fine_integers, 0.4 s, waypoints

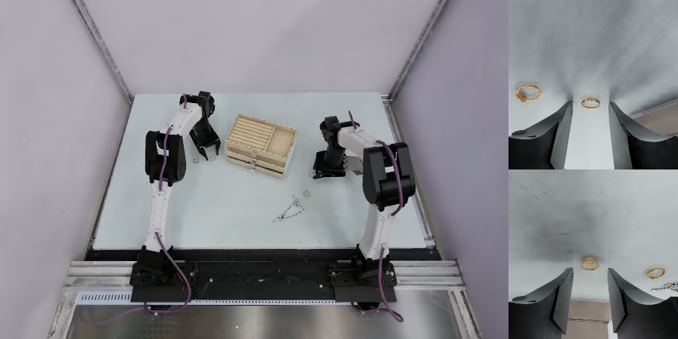R 357 -207 27, 0 -2 -100, -99 14 -1, 37. L 447 195 17, 2 0 -100, 48 -88 1, 37. Camera -181 14 952, 51 1 -86, 0 -100 -1
35678,-20659,2686,20510,-23630,314,3713,44696,19457,1658,30387,7840,279,3750

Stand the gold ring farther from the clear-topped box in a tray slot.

35819,-20548,1208,20555,-23571,315,3764,44725,19450,1035,30428,7832,286,3754
